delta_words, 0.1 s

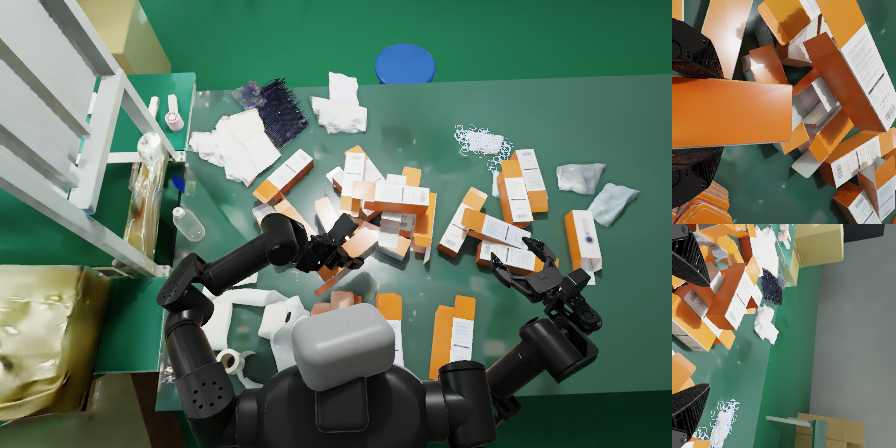R 429 1009 378, -41 26 87, 90 1 43, 92. L 44 1184 420, 49 81 32, 62 -6 -78, 60. Camera 1362, -1 92 40, 100 1 0

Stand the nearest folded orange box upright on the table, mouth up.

L right 41 up 30 near 6 tipnear 1 ccw 3 tipright 9 close 41
